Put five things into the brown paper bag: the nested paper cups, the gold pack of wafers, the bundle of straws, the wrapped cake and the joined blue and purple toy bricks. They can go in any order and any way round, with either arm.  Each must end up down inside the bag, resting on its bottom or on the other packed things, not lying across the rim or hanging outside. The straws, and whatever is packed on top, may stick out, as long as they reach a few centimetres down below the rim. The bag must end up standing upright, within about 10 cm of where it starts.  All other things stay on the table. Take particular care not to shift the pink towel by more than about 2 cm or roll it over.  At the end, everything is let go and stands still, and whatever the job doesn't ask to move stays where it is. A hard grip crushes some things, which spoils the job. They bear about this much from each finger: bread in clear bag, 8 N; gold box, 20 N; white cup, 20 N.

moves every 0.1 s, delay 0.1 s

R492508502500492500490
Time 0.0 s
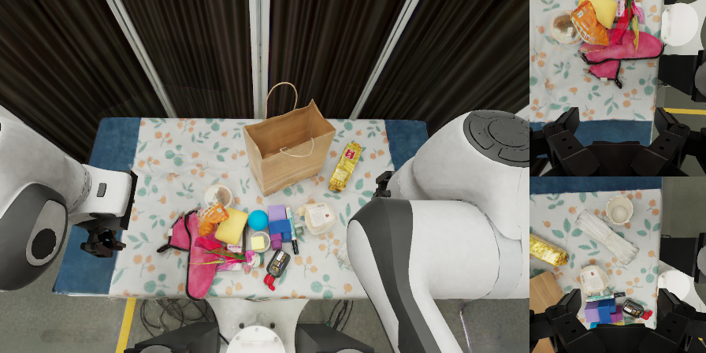C567 R552642285502600500500500400085e549558166 L425645284502600499499499400085e425559166

R484515503500484500490
R477523504499477500491
R473530504499473500500
R472534504498472500500
R472534504498472500500
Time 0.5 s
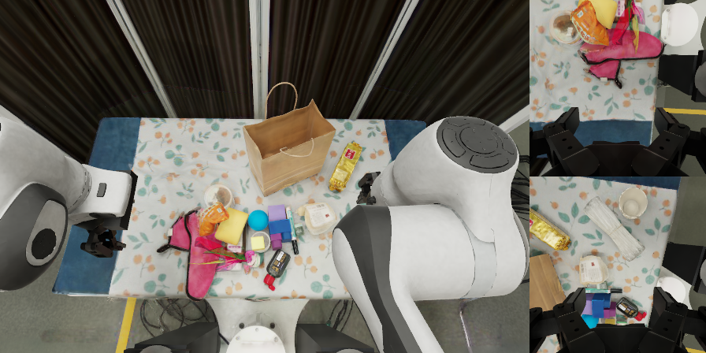C567 R546646286502600502521502402075e551558167 L425645284502600499499499400085e425559166

R473534504498472500500
R474533504498472500500
R474533504498471500500
R475533504498471500500
R475533504498471500500
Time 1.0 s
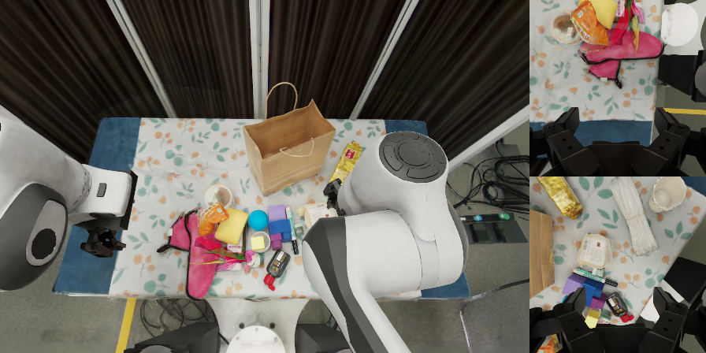C567 R536656288502600502553501415075e554555174 L425645284502600499499499400085e425559166

R475533504498472500500
R475533504498472500500
R475533504498472500500
R476533504498472500500
R476533504498471500500
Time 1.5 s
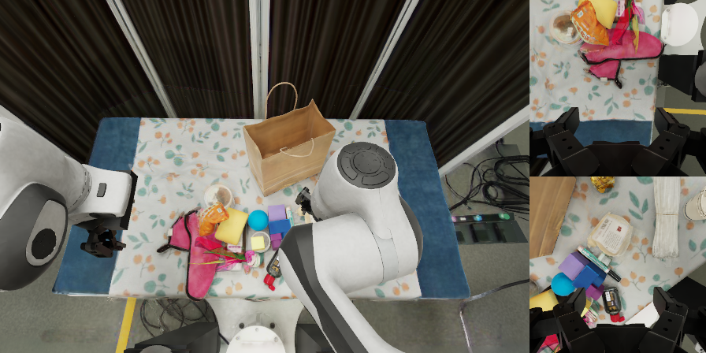C567 R526665290501600502578501438075e555552184 L425645284502600499499499400085e425559166

R476533504498471499500
R476533504498471499500
R475533504498472499500
R475533505498472499500
R477531506498473499500
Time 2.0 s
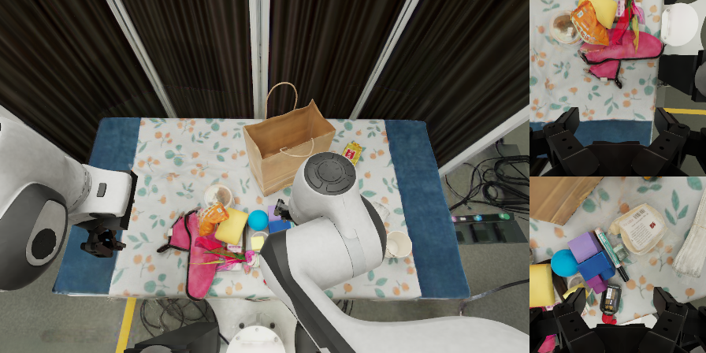C567 R516675291500600502595501469075e553550195 L425645284502600499499499400085e425559166

R479527507498476499500
R483523508498480499500
R488517507498486500500
R490514506498488500500
R492513505498489500500
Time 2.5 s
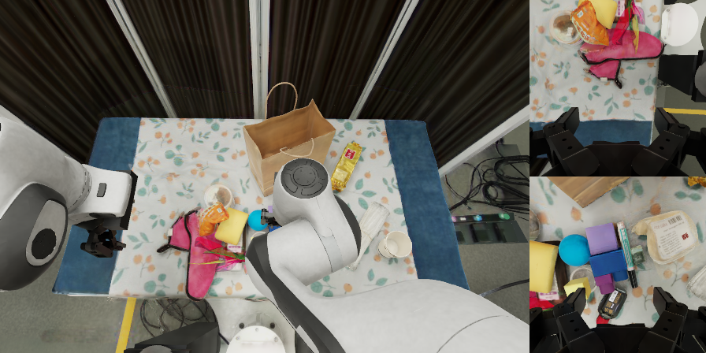C567 R510682292500600501600500493075e549550204 L425645284502600499499499400085e425559166

R491512504498490500500
R491513504499491500500
R490513504499491500500
R491513503499491500500
R492512503498492500500
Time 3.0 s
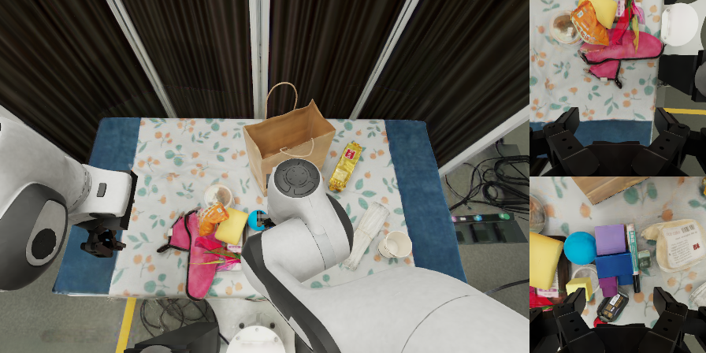C567 R507685293500600501600500504075e547550208 L425645284502600499499499400085e425559166

R494510503498494500500
R495508503498496500500
R496507502499497500500
R497506502
R497506501
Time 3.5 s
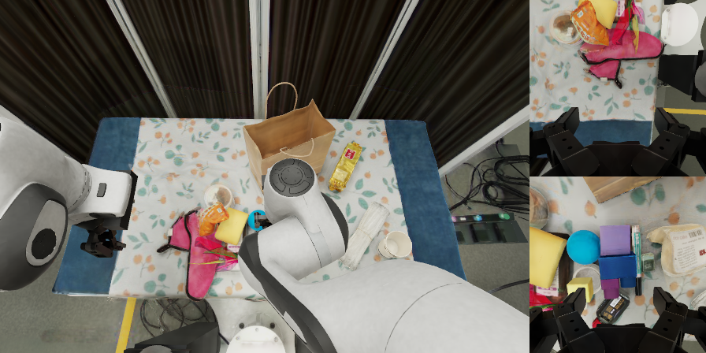C567 R506686293500600501600500509075e546551210 L425645284502600499499499400085e425559166

R498506501
R498505501
R499504501
R499502501
hold
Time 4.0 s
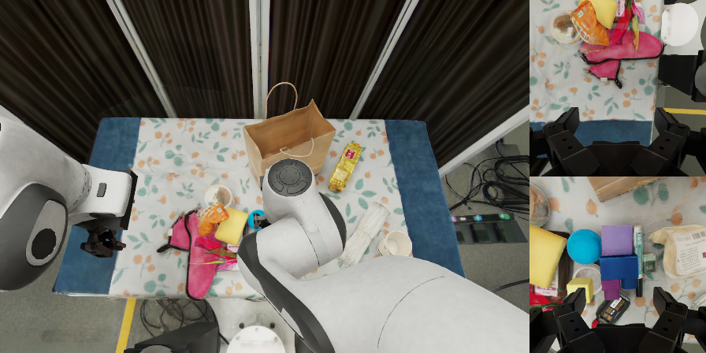C567 R506687293501600500599499511075e545551212 L425645284502600499499499400085e425559166

hold
hold
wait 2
R500512500500499501500
R500525502500498501500
R501525502
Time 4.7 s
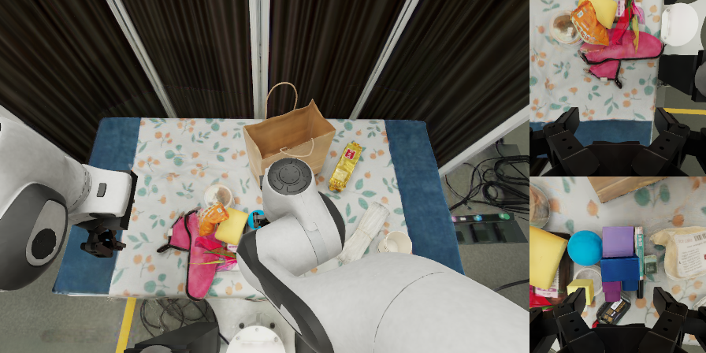C567 R505688294500600501599500511075e545551213 L425645284502600499499499400085e425559166

R502532500499498499500
R502531500
R501528500499498500500
R501522501
R500518501
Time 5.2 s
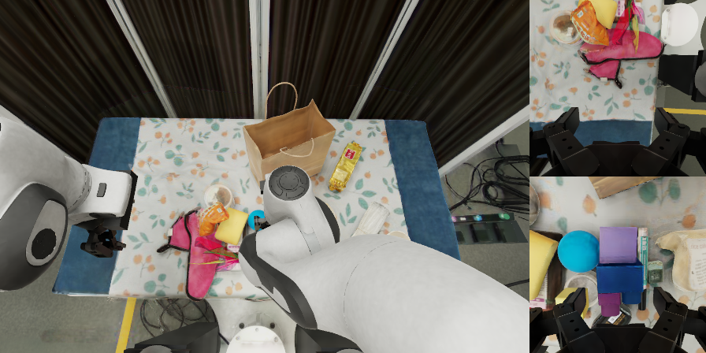C567 R505698295500600500599500514075e540553221 L425645284502600499499499400085e425559166

R500515501
R500512502
R499512502
R499511502
R499512501
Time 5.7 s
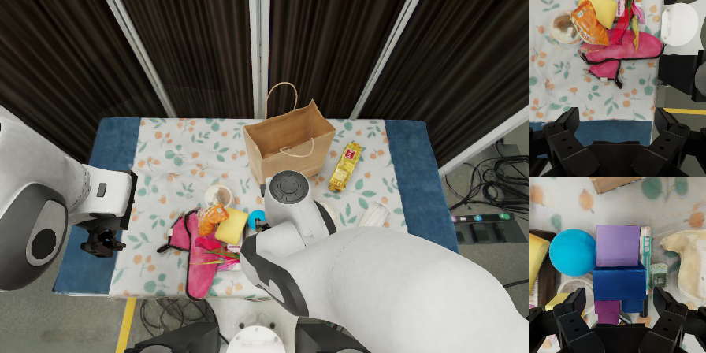C567 R506703295500600500599500514075e538555226 L425645284502600499499499400085e425559166

R499511501
R499509501
R499506501
R499503501
R499501501
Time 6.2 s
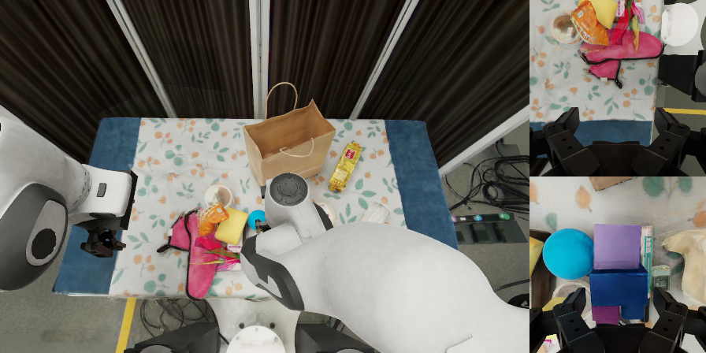C567 R506706295500600500599500514075e537556228 L425645284502600499499499400085e425559166

hold
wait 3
R499501500500500500460
R499501500500500500460
R499501500500500500460
R500501500500500500460
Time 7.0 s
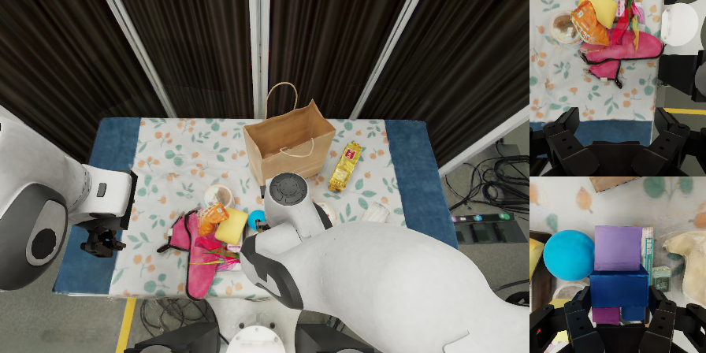C567 R506706295500600500599500514060e537556229 L425645284502600499499499400085e425559166

R500501500500500500460
R500501500500500500460
R500501500
R500501500
R500501500
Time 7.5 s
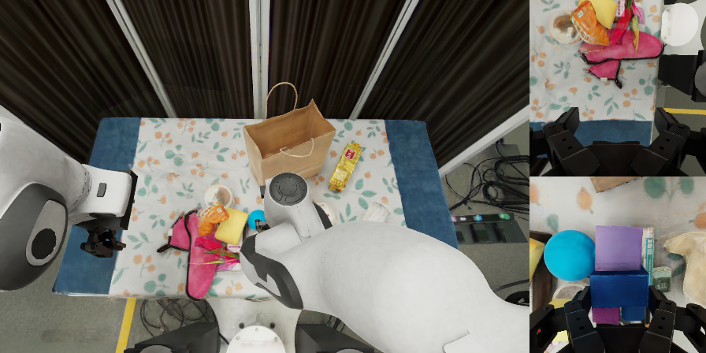C567 R505706295500600500599500514060e537556228 L425645284502600499499499400085e425559166

R500501499
R500490499
R500479500
R500457499
R501434499
R505415501
R507427500
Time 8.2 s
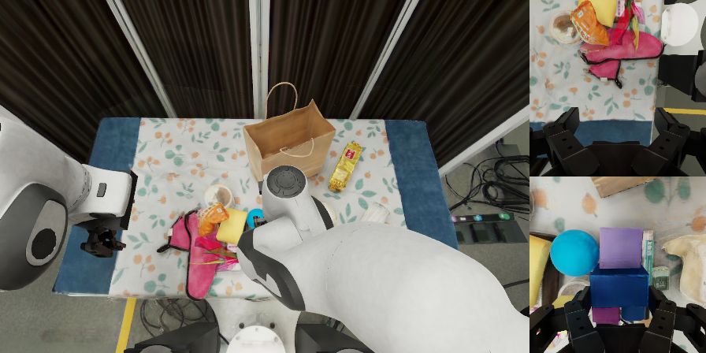C567 R504700296500600498599500514060e539554225 L425645284502600499499499400085e425559166

R511425500502499500490
R517428504501497499490
R522426511500495499490
R527422519501493499490
R530420523501493499490
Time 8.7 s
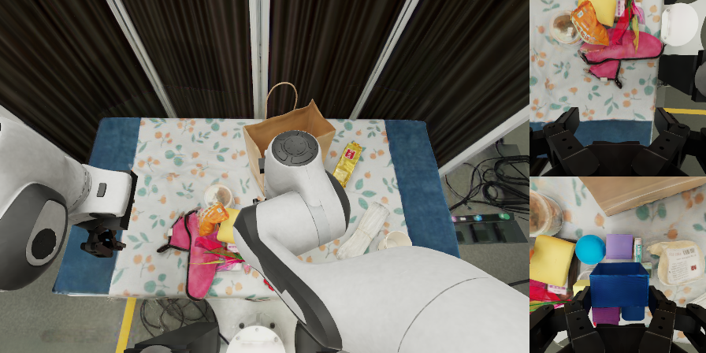C567 R506675301498600498599502517060e547550209 L425645284502600499499499400085e425559166

R532421525501493499490
R531423525501493499490
R527427531501493498490
R523431536500493498490
R516444539500493498490
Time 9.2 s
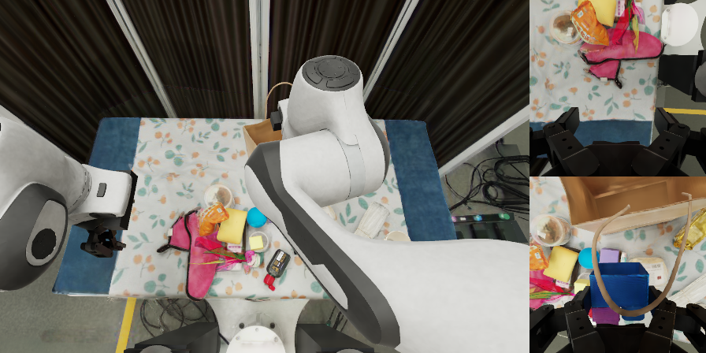C567 R512649313496600500597504526060e551550205 L425645284502600499499499400085e425559166

R511457541499494497490
R508475532498496497490
R504485533498496497490
R501489535498496498490
R498489538498496498490
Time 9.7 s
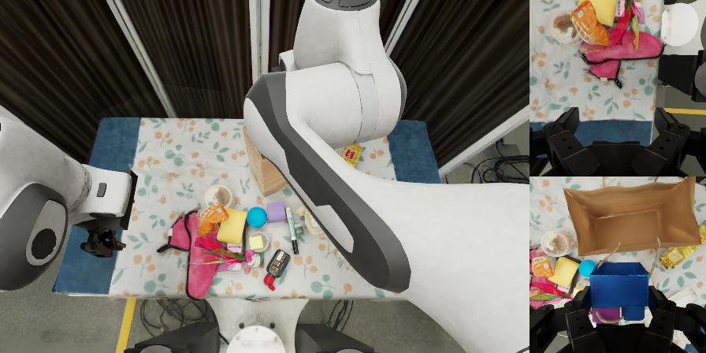C567 R513637326496600501594503533060e548551212 L425645284502600499499499400085e425559166

R495489541498496499490
R493491539498497499490
R493493535498497500490
R495493529498498500490
R499492518
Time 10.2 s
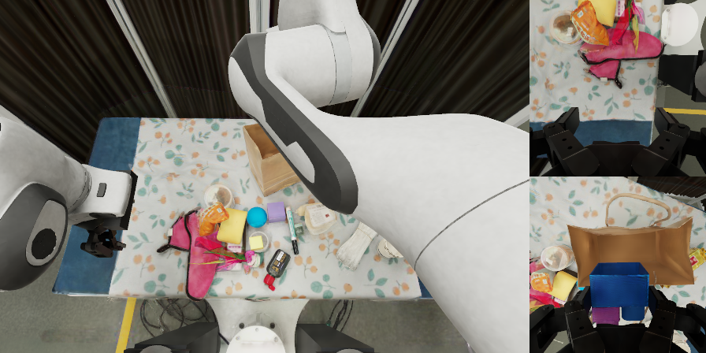C567 R508637340497600500592503538060e543554225 L425645284502600499499499400085e425559166

R501491513
R502490510498500500490
R502489508
R503489508
R503490507499500499490
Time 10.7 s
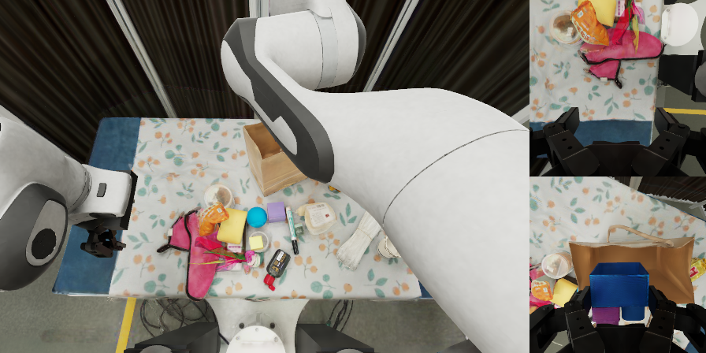C567 R506638347496600500592503540060e540557232 L425645284502600499499499400085e425559166

R503490507
R503490506499499499490
R503490505
R504489502
R504489500
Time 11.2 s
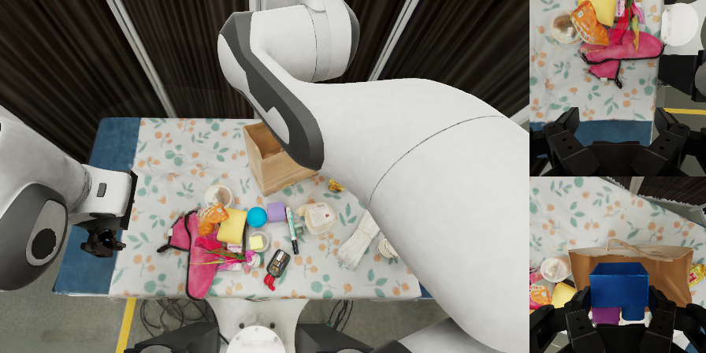C567 R505639350497600500591503541060e538558235 L425645284502600499499499400085e425559166

R505488498
R506488497
R506487496
R506487496
R506488497
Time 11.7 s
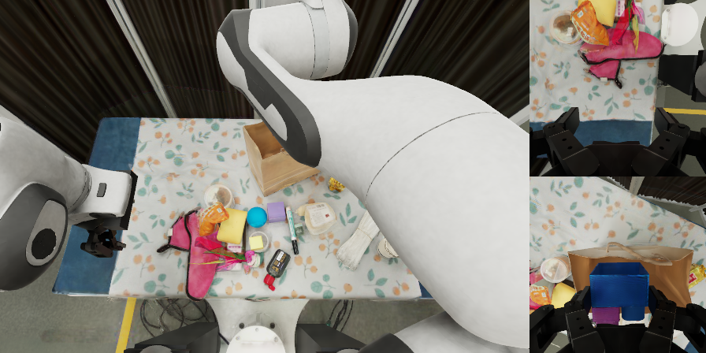C567 R505639351497600499591503541060e538559236 L425645284502600499499499400085e425559166

R505491497
R504495497
R502498496
R501499496
R500499496
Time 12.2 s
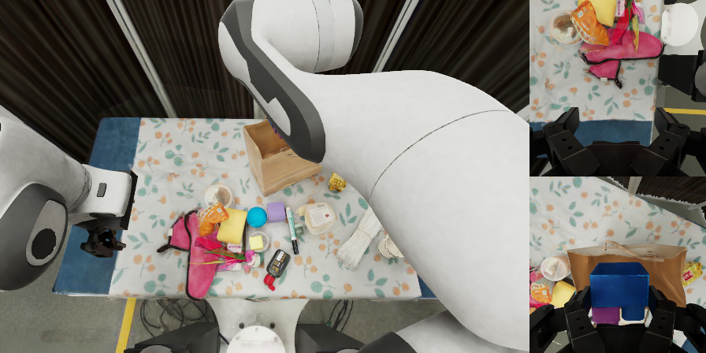C567 R506636351497600498591503541060e538559236 L425645284502600499499499400085e425559166

R500499496
R500500496
R500501497
R500502497
R500502497
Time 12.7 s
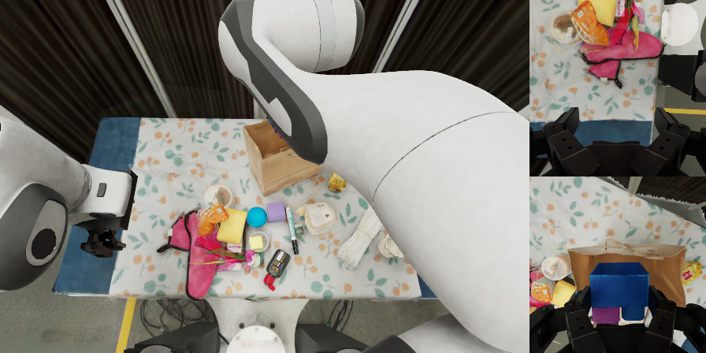C567 R506636350497600498591503541060e539558236 L425645284502600499499499400085e425559166

R500502499
hold
hold
R500500502
R499500502
hold
